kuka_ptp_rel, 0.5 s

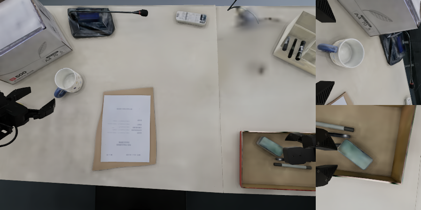R joints -59 -110 77 -84 -6 -29 72, 270 -645 114, 2 1 -100, 99 11 2, 30. L joints 3 63 21 -128 82 70 9, 466 302 153, 64 -29 -72, -41 -91 0, 108. Camera 295 -196 977, 15 6 -99, 1 -100 -6

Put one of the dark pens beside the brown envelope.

R: PTP_REL {A1 5.33, A2 10.43, A3 -1.27, A4 30.08, A5 1.65, A6 -20.19, A7 -2.23}
R: GRIP(31.3)
